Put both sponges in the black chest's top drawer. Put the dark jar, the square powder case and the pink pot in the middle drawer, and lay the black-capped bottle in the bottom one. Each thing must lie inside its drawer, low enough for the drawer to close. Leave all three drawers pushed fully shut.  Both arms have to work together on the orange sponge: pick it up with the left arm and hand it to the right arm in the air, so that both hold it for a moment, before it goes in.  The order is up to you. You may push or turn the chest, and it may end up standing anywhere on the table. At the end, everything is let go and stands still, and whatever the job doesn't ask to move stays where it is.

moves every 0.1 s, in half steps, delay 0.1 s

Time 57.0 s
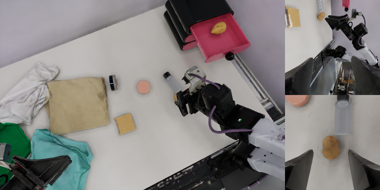C571 R535668309452561563581504558063 L448632252556525579528405511063

R497504505510498498500
R498506504508498497500
R499508502506498496500
R501510498505498496500
R501508498
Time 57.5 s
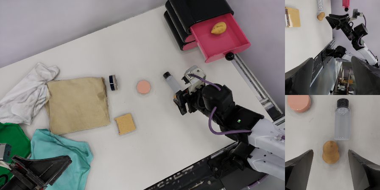C571 R534667310451557566581502559063 L448632252556525579528405511063

R501508498
R501506498
R500504500
R501504498
hold
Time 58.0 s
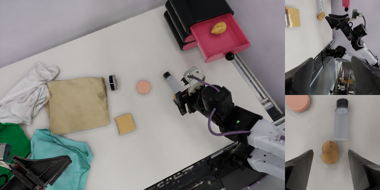C571 R534667310451557566581500559063 L448632252556525579528405511063

hold
hold
R495524502501498503500
R488548505502496505500
R490564502500496504500
R490558502500494504500
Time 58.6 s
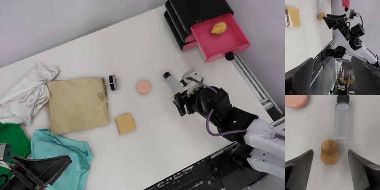C571 R535674310452559565581500559063 L448632252556525579528405511063

R487530507505496507500
R486518509505496507500
R487506507505498507500
R490496506504498506500
R494494504504498506500
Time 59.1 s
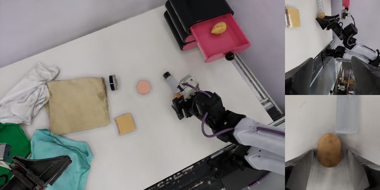C571 R535682309452560564580500560063 L448632252556525579528405511063

R495494502
R495496502
R495496502
R497496501
hold
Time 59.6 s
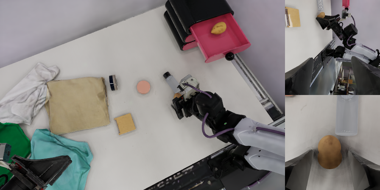C571 R534682310451558565580500560063 L448632252556525579528405511063

hold
hold
hold
hold
R501498503500500500461
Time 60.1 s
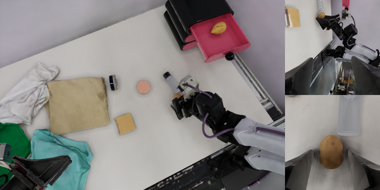C571 R534682309450558564579501561063 L448632252556525579528405511063

R501498503500500500461
R501498503500500500471
R501498503500502500495
R499498502500502500494
R499498502500502500494
R505484494496500495505
R512470486491498491500
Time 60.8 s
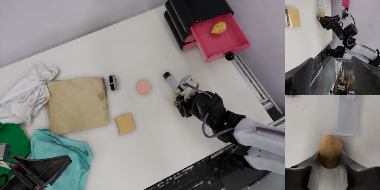C571 R534682309449558564579501562029 L448632252556525579528405511063

R509426505488498489500
R503390529487498491500
R503376560483500489500
R509388570478500486500
R517406572472500481500
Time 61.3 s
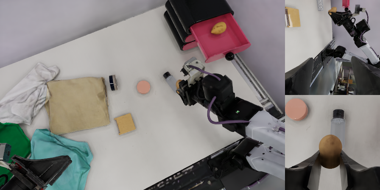C571 R534658320451558566581502559029 L448632252556525579528405511063

R518418570468498479500
R538426567465500480500
R556428567463502481500
R576452550452508475500
R581474530439514469500
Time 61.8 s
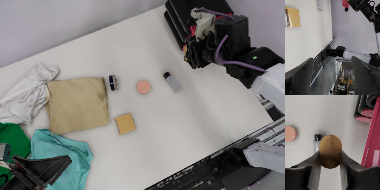C571 R541637342461569561585502552029 L448632252556525579528405511063

R583496509432514465500
R591508497428516465500
R603514492431518464500
R610514491432520465500
R594514492445516472500
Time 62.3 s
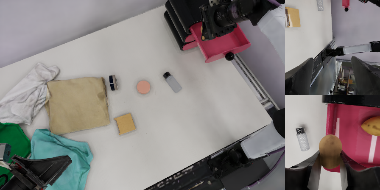C571 R554633352477588542591503542029 L448632252556525579528405511063

R575514494457512478500
R548512477468506484500
R526506471477502488500
R514504469484500492500
R508502475488500494500
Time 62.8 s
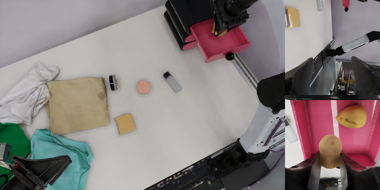C571 R564635355488595528594502535029 L448632252556525579528405511063

R507504481489500495500
R506504483491500495500
R505504487493498496500
R503504490495498497500
R500504496
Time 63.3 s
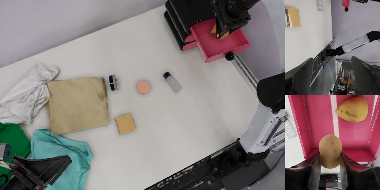C571 R565635353490596524594501535029 L448632252556525579528405511063

hold
hold
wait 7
R498510504504500502500
R496524507508500502500
R497546505505500503500
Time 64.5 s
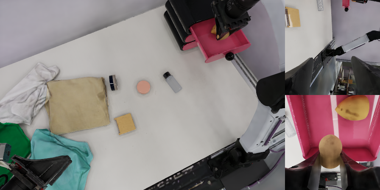C571 R565636353491597523594501535029 L448632252556525579528405511063

R497554501505500503500
R498538504510500503500
R496524503512498504500
R497512501512498504500
R498508499510500503500
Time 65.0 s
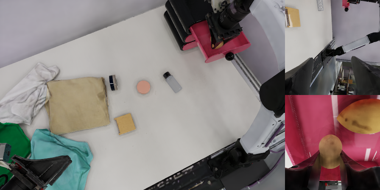C571 R565648351491598519594502535029 L448632252556525579528405511063

R499500497508500502500
R499496497506500501500
R499490497506500501525
R500490496505500503525
R501490494505500503519
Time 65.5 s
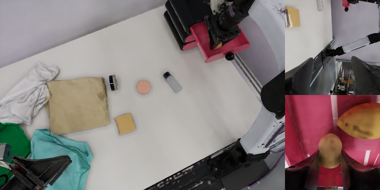C571 R565650352491597521593501536043 L448632252556525579528405511063

R501490494
R499490493
R500492496
hold
R501476494496500498500
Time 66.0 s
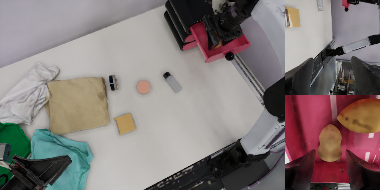C571 R565648351490597524593501536053 L448632252556525579528405511063

R501450489494500499500
R510428485500498500500
R517424480505498503500
R527462464512498506500
R533476458523498512500
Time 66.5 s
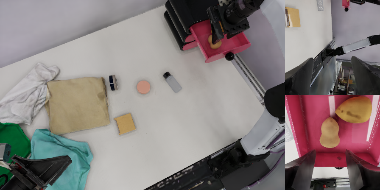C571 R567638351489595529593500536053 L448632252556525579528405511063

R532482456540498518500
R525478473553496523500
R519482485565496527500
R519484494571494528500
R519502498568494526500
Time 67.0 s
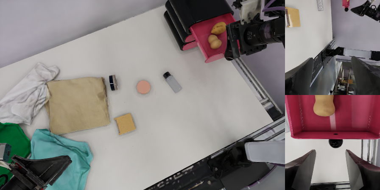C571 R574637337481586548594501535053 L448632252556525579528405511063

R518508505567496523500
R507538517544496516500
R497566523522496509500
R492546534511494505500
R493526532507496504500
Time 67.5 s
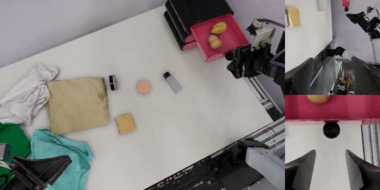C571 R578646331475569568594501534053 L448632252556525579528405511063

R493502530507496504500
R494498524505496503500
R494504517
R493506514
R495506511
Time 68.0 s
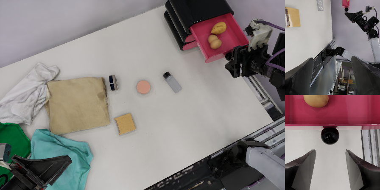C571 R578647334474566570594500535053 L448632252556525579528405511063

R495502509
R497498505
R498496504
R499496502
R500496500
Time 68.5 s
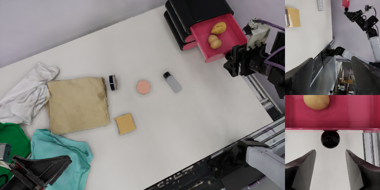C571 R578648335472566570593502536053 L448632252556525579528405511063

hold
R502496501
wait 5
R493496523502504501500
R488496545502508501500
R482498565502508501500
R477496576503510499500
R471494591504510500500
R467492604506510501500
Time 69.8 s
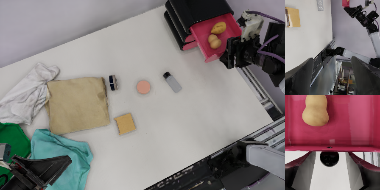C571 R575649343473568568593501536053 L448632252556525579528405511063

R463490616505508503500
R463492620505508503500
R465490612506508501500
R468490603506508501500
R476490578506508501500
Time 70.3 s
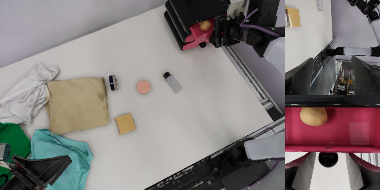C571 R567650364473568568593502536053 L448632252556525579528405511063

R483488559506508501500
R487490543506506501500
R486490540505506503500
R489492530504506502500
R493494519504506502500
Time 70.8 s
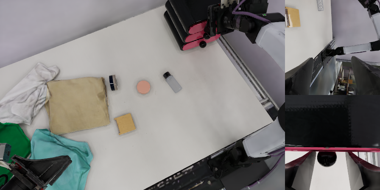C571 R564649374473567569593501536053 L448632252556525579528405511063

R495496509502506501500
R495494506502506501500
R496494507502506501500
R495494506502506501500
R495494506
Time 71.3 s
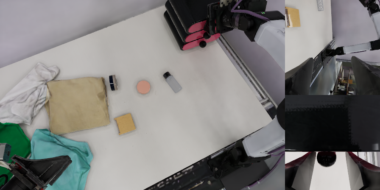C571 R564649375474568569594501535053 L448632252556525579528405511063

R496496507
R496496507
R496496507
R497496505
R499496506
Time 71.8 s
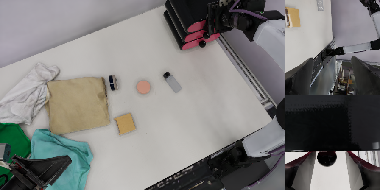C571 R563649375475568569594501533053 L448632252556525579528405511063

R500496504
R500496504
R500496504
R500496504
R500496504
R501498503
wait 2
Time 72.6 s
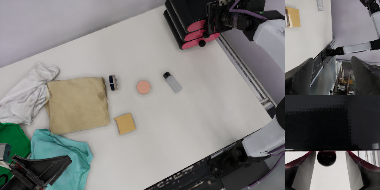C571 R563649376475567570594501533053 L448632252556525579528405511063

hold
R506498488508498502500
R512498472514498503500
R509514482528498507500
R505524491537498512500
R498538504540498514500
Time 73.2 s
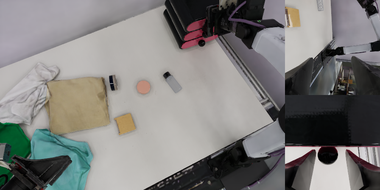C571 R563651375473560575594500534053 L448632252556525579528405511063

R499550511540498514500
R504552502537500515500
R506554496537500515500
R509562482533500515500
R510566471531498514500
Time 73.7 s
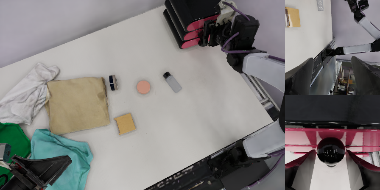C571 R561660376468538587594499535053 L448632252556525579528405511063

R515564463525500513500
R517560462521500511500
R513554480510502507500
R506550496
R503538508
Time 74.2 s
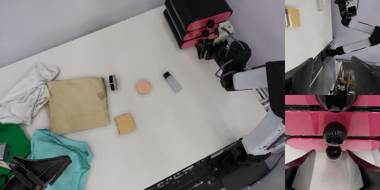C571 R562672372465523591593500536053 L448632252556525579528405511063

R499532511493502501500
R500520509491502500500
R505514503491502500500
R506522492489502499500
R506528488487502500500
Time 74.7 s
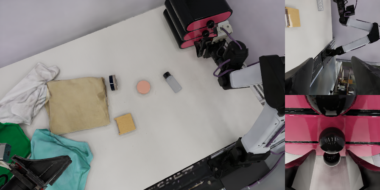C571 R561673375465520592593499536053 L448632252556525579528405511063

R506528488487502500500
R506528488487502500500
R506528488487502500500
R506528488487502498500
R505524489489502499500
R503518490492502498500
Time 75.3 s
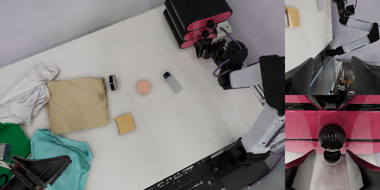C571 R561674375465522591593501536053 L448632252556525579528405511063

R504510493
R503506495
R504502497
hold
hold
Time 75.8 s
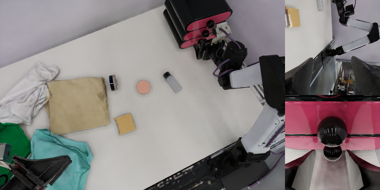C571 R562676374466525590594501535053 L448632252556525579528405511063

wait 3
R500494500
R500496500
R500496504
R502498510504498500500
R502498510
R499496511
R499498511
R499498511
R499498511504498500467
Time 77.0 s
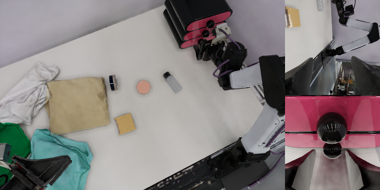C571 R562677373466526590594501535053 L448632252556525579528405511063

R499496511504498500467
R500496509504498500476
R498494508502498501492
R496494507502498501492
R496494507502498501492
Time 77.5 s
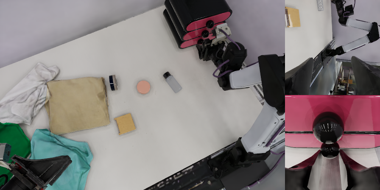C571 R562677374466525591594501535029 L448632252556525579528405511063

R505502482495496497490
R513508457487496495490
R525510425477496493490
R533516396466498487490
R538518378460498486490
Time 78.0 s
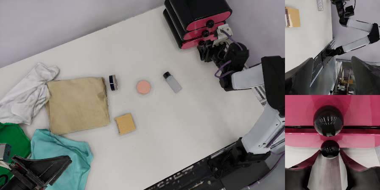C571 R564677370465529589593502536029 L448632252556525579528405511063

R539518376459498483490
R539516376461498484490
R539514376461498484490
R536510390469498486490
R532508402472498488490
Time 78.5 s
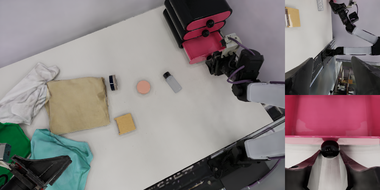C571 R571677351468548582594503535029 L448632252556525579528405511063

R527510422482498491490
R523510433490498493490
R516510452494498495490
R508508466496498495490
R504502479
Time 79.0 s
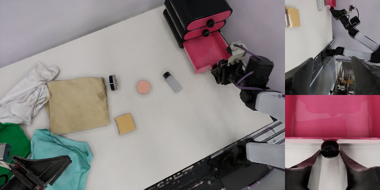C571 R575677341469556577594503535029 L448632252556525579528405511063

R502500483
R501500485502498496529
R501498485502498496529
R502498487501500498524
R502508487
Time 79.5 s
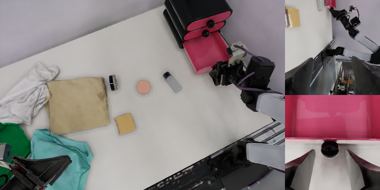C571 R575675340470554578593501536057 L448632252556525579528405511063

R499516488
R501516489494500499500
R501512494
R506492479491502500500
R511474461486504502500
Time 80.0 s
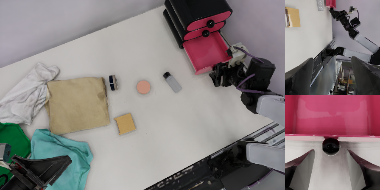C571 R575676339470555578593501536057 L448632252556525579528405511063

R487442460487502500500
R458414472492500498500
R409420485493492496500
R374438492493490496500
R358472488488490496500
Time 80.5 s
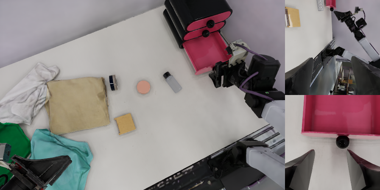C571 R567665334467557575591500541057 L448632252556525579528405511063

R360492489487492498500
R364512493488494496500
R366522499490496497500
R381522500494496499500
R393512508499496502500
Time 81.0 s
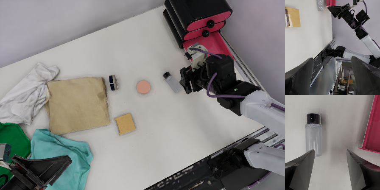C571 R539669327458567561583500556057 L448632252556525579528405511063

R430490518506502505500
R455474526510506507500
R476468528512510508500
R481466528510510507500
R480468526509508509500
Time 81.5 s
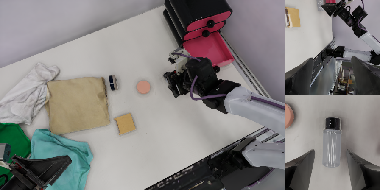C571 R530673326458570558581500559057 L448632252556525579528405511063

R478468525509506509500
R481476519508504506500
R488488510504502505500
R496498503
hold
